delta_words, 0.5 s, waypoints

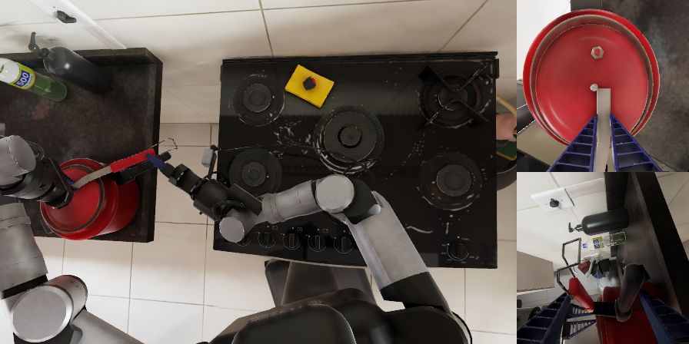R -393 773 90, -80 2 60, -9 99 -15, 86. L -587 711 18, -26 96 -12, -53 -3 85, 18. Camera 896, -15 99 7, 99 15 0

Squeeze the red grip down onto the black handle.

R right 1 down 4 tipnear 2 tipleft 2 close 11 L right 3 up 4 away 1 tipnear 2 tipleft 3 close 18
